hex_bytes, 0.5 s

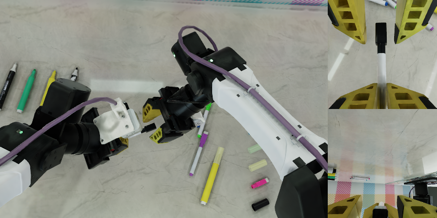R -25 662 204, -66 70 -27, 38 0 -92, 36. L -87 649 177, 55 80 23, 38 0 -92, 8. Camera 755, 0 94 35, 100 0 0

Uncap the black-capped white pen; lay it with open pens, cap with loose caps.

7FE8077FE800800800A998028018057FE7FE7FFFFF
